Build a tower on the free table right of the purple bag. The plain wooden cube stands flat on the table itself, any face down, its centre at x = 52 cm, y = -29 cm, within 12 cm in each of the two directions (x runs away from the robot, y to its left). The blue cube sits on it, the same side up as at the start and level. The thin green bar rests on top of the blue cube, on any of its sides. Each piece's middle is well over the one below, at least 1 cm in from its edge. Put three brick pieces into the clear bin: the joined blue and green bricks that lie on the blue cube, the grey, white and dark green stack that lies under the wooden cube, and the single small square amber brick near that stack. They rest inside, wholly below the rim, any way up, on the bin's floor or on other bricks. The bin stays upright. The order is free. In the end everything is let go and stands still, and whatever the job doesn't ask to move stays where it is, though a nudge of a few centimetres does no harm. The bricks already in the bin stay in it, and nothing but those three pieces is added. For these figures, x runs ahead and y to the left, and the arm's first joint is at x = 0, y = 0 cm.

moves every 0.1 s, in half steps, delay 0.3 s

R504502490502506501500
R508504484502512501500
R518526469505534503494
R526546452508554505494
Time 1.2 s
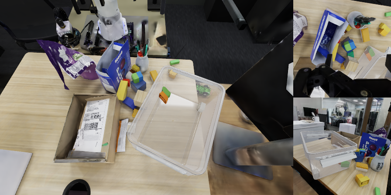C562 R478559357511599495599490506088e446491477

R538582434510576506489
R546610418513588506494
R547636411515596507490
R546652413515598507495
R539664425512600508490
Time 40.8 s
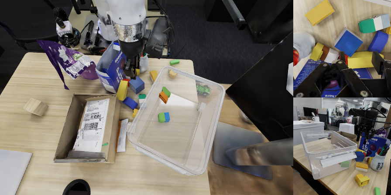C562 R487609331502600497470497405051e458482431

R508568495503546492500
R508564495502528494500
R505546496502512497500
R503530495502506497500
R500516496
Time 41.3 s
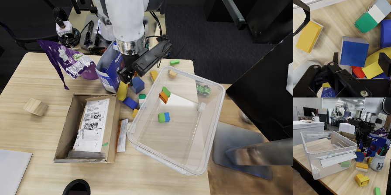C562 R488621332504600496432500427069e457483423

R502508494
R502504494
R502504494
R502506494
R502506494
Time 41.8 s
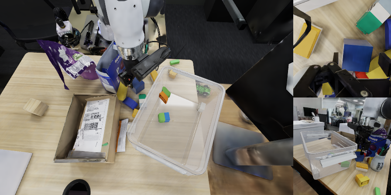C562 R488625332505600497429502429069e456484418

R502504497
R502502497
R504500498
R504498498
hold
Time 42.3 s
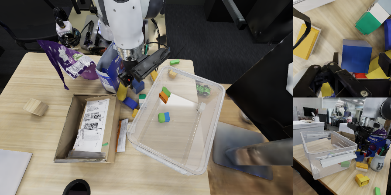C562 R488626332506600497429502430069e456484417

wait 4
R498504506
R497510508500504500500
R497518508
R497526508
R497530508
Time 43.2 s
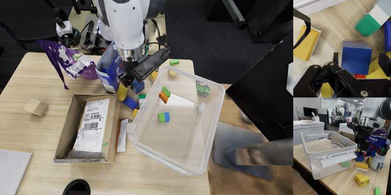C562 R489625331506600497429502430069e456484417

R495534508
R495534508
R493534507
R491526506
R491516506
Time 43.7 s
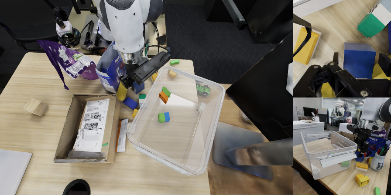C562 R489629332507600497427503431069e456485414

R490508505
R489504502
R489502502
R489502502
R490502505
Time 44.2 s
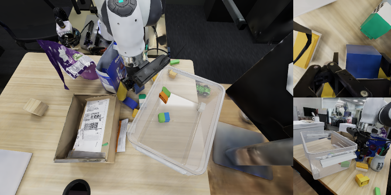C562 R490632332507600498427504431069e455486410

R492502505
R497500505
hold
R502496501
R502496501
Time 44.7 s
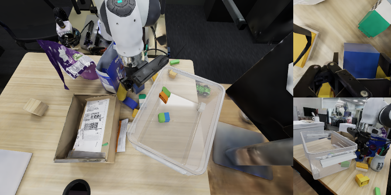C562 R488633332506600497427502431069e455486410

R500496500
R500496500
R500496500
hold
hold
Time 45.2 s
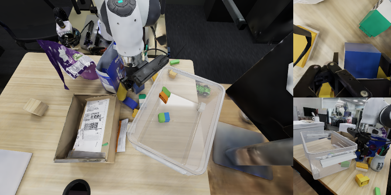C562 R489633332506600497428502431069e455486410

hold
hold
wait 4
R499500502500500500460
R499500502500500500460
R500500500500500500460
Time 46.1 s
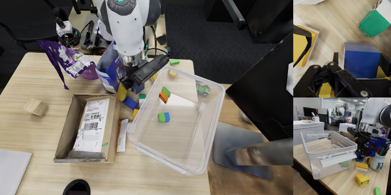C562 R489633332506600496428502431069e455486411

R500500500500500500460
R500500500500500500460
R500500500500500500460
R500500500500500500460
hold
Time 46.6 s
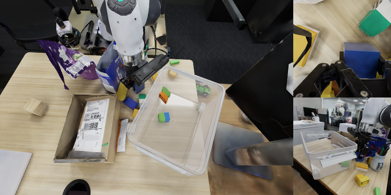C562 R489633333506600496428502431051e455486411

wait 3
R498480499
R498460499
R506414494500496500490
R514374490501492498490
R522336483501488498490
R528312478501484498490
R514304474499480497490
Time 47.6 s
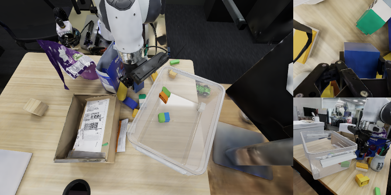C562 R488628332505600496427501431051e456485416

R498304470500478496490
R453328465503476495490
R417352459503474495490
R378402453504474493490
R351442450504476493490
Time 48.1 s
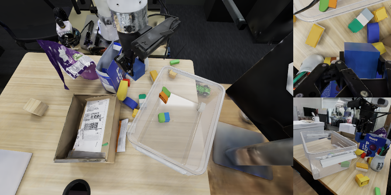C562 R488596328503600495433499426051e458482435

R333486453506476494490
R325512454507478497490
R325528454507478497490
R327536451507478497490
R328540447504478498490
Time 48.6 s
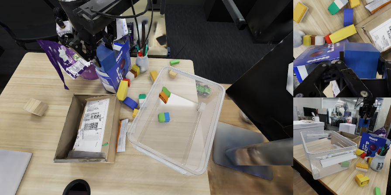C562 R463579322505600495442499418051e455481440

R325542443504478498490
R323544439501478498490
R321548438501478498490
R321560438501478498490
R321570438501476498490
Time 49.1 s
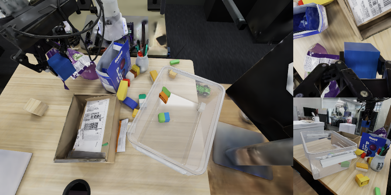C562 R431584317506600498451501413051e450481431

R329594440503476499490
R337612443503476499490
R373632450503480499490
R404646457501480498490
R443632463501486498490
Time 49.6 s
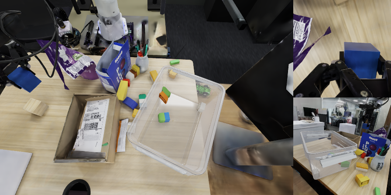C562 R400593312506600498460501408051e441485416

R469612471499488497490
R484580473499492497490
R489558476498494496490
R492536479498496496490
R494524480498496496490
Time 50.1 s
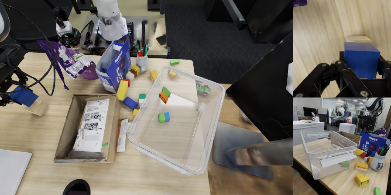C562 R386615309505600500466502406051e432492401

R493518481498496496490
R495516482498496496490
R495516482498496496490
R495518482498496496490
R496516483
R496514488
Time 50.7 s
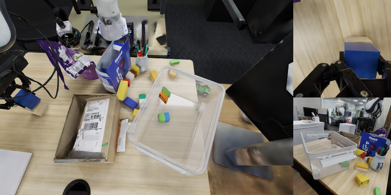C562 R385618308505600500467502406051e431493399

R497508493
hold
hold
hold
hold
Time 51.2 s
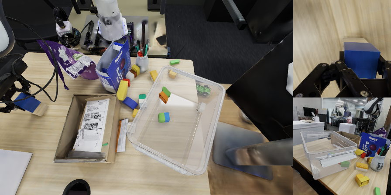C562 R384620306506600500469502405052e430495397

hold
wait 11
R502500504500500500529
R502500504500500500529
R502500504500500500529
R499498502500500500522
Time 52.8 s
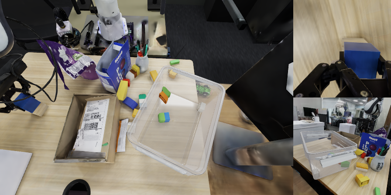C562 R384620305507600499469501405052e429495397

R497494498500500500514
R497494498499500502505
R497494498
R497494498
R497494498
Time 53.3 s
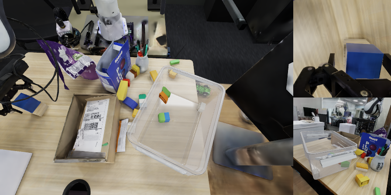C562 R385621306507600500469502405081e429495397

R497496498
hold
hold
hold
R498482499
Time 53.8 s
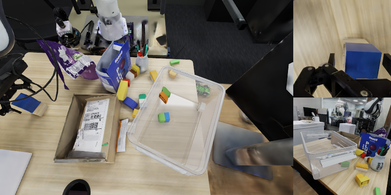C562 R385620306507600499469502405081e430495397

R498464499
R519426500500498500500
R542396505501496498500
R590384512503494495500
R630382516502490494500
R660398521502490494500
R676414529503490492500
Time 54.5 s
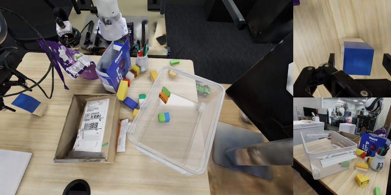C562 R387611305507600498470500405081e432492401

R682428535503490492500
R680434537503490492500
R678440538500492493500
R678442538500492493500
R678456538500492493500
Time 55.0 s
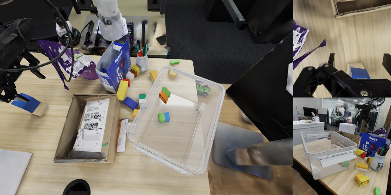C562 R415593305510599498478500402081e442485414

R680468537503492492500
R680498534503490492504
R676522532501490491500
R664562526501490491500
R651590520498490492500
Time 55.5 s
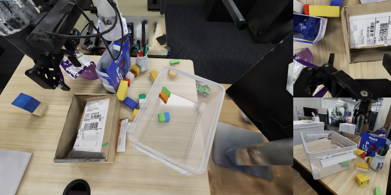C562 R448584309514599497486499401081e450482425

R629622514498492492500
R613646508498492492500
R596664502500492493500
R587672498500492493500
R576660496500494493500
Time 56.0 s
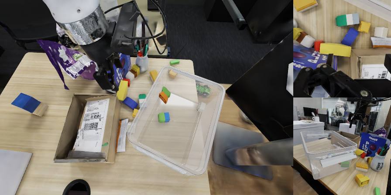C562 R477595314518598497495498400085e453483424

R568646494500494493500
R553612491502496494500
R540584490
R527548487
R521524485
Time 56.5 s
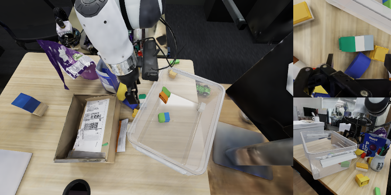C562 R491623316520598497499497400085e455487408

R518508483
R517502485
R516504486
R516504489
R514506493
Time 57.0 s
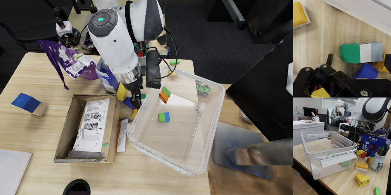C562 R493631316521598497499498400085e455490401

R510506495
R505506496
hold
hold
hold
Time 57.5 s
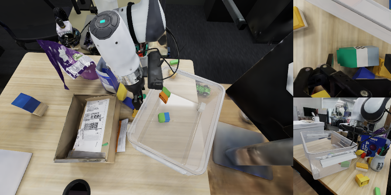C562 R495631314522597497500497400085e455491400

R496496502
R496496502
R496496502
R496496502
R498496503
R498496503
R498496503
R498496503
R500496504
R500496504
R500496504
R500498504
hold
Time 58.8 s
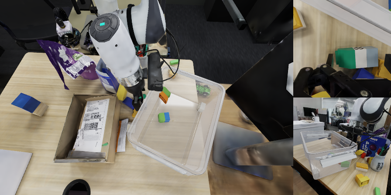C562 R495632314523597498500498400085e455491399

hold
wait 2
R501510503
R504518505
R505524503
R509532501
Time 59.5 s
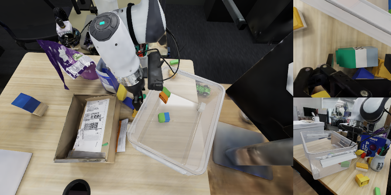C562 R495631314522597498500498400085e455491399

R509536496
R510540492
R506534490
R505528489
R504520486
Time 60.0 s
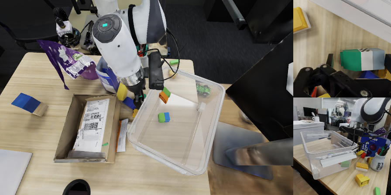C562 R496634316522598499501499400085e456492399

R504516486
R504514486
R504514486
R505512489
R504510490
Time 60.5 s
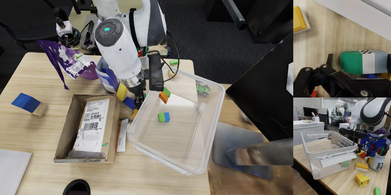C562 R496636317522598499501499400085e456493397

R503506492
R502500494
R502498494
R502496497
R501498498
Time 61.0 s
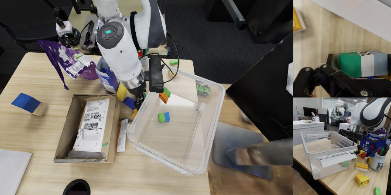C562 R496638316522597498500498400085e456494395

hold
hold
hold
R501500503500500500460
R501500503500500500460
R501498503500500500460
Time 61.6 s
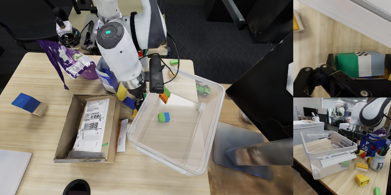C562 R497638315522597497500497400085e456494395

R501498503500500500460
R501500503500500500460
R501500503500500500460
hold
hold
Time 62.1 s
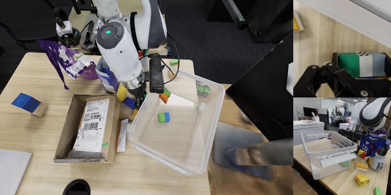C562 R497638315522597497500497400073e456494396

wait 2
R493482503
R489464502
R475424513
R461386520
R447348530
R437324543
R444312547
R454308546
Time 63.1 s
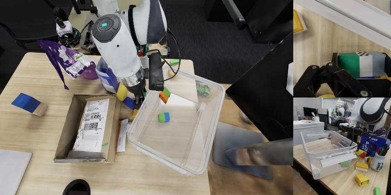C562 R496630314523597498499498400072e456491401

R498326522
R535344497
R583394463
R616440434
R634492417504498505490
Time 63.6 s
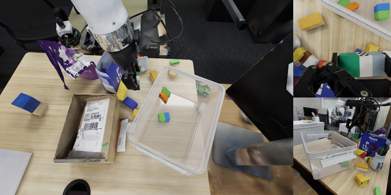C562 R491598318523597497500497400072e455483423

R641526403507498504490
R640560397507498504490
R636580392
R623610401
R612630410
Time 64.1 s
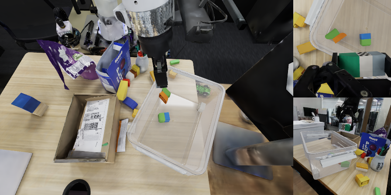C562 R513588310522597496501496400072e458485418

R586652432
R566664449
R536656466
R516644475
R505610477
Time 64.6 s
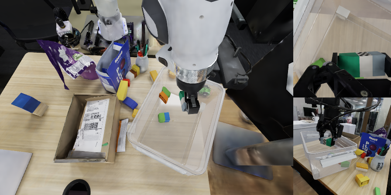C562 R535608300522598499501499400072e463496394

R498582477
R496552476
R496536476
R498518477
R497510479
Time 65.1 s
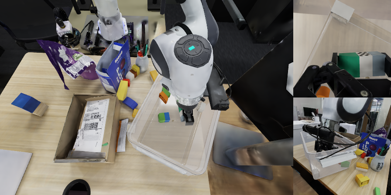C562 R539633299522597501501500400072e468507382

R497504479
R496502481
R494502480
R493502481
R495504485
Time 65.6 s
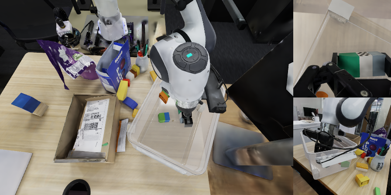C562 R539636299523597500500500400072e468509380

R498504489
R500502496
hold
hold
hold
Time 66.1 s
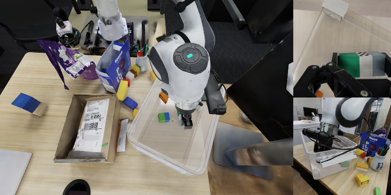C562 R538636296521598498501498400072e468509380

hold
hold
R499500502501500498516
R499500502501500498516
R499500502501500498516
R499500502501500498510
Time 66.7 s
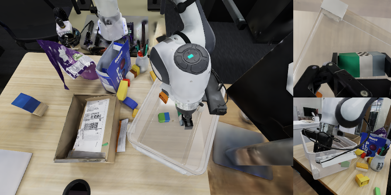C562 R538636296521598498501498400072e469510380

hold
hold
hold
hold
hold
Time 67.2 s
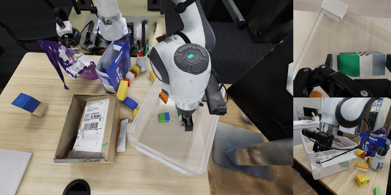C562 R538636296521598498501498400088e469510380

hold
R502500504
R502500504
R502480504
R500460504499498502500
R490414505499502502500
R479370510501506503500
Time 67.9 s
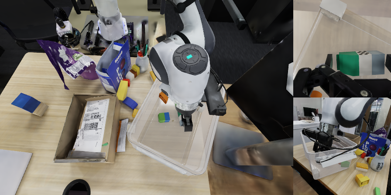C562 R538636296522598498500498400088e468509380

R455332519502512504493
R433312526502514504493
R402316537502518504491
R380328547504520505500
R354354554504520505493
